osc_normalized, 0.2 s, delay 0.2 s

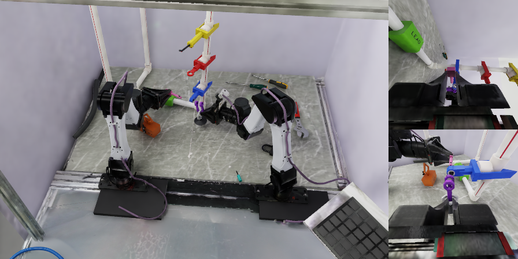R 327 17 108, 42 91 -4, 91 -42 0, 10. L 401 185 143, 89 -45 -7, 5 -5 100, 19. Camera -740 -45 1165, 67 7 -74, 9 -100 -1

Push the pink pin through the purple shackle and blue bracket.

[0.000, 0.000, 0.000, 0.000, 0.000, 0.000, 1.00, -0.016, -0.038, -0.008, -0.002, 0.003, -0.004, 1.00]
